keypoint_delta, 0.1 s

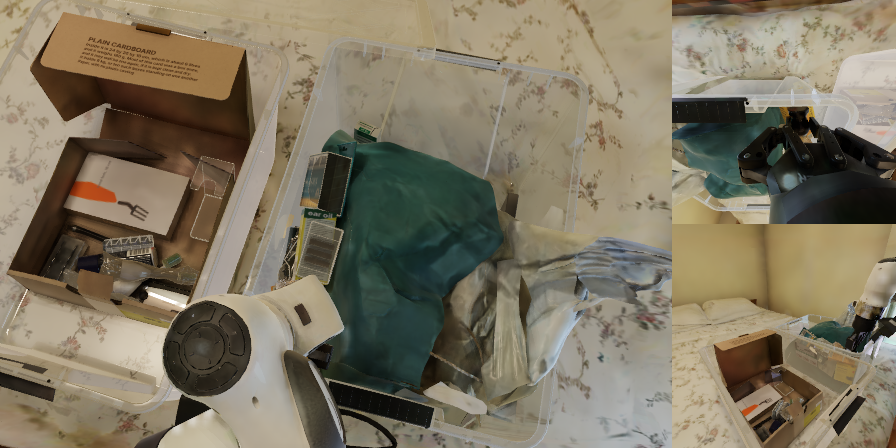R -63 799 125, 10 98 17, -96 5 27, 38. Camera 958, 0 94 33, 100 0 0

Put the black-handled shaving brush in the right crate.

R498497512465502512537498491
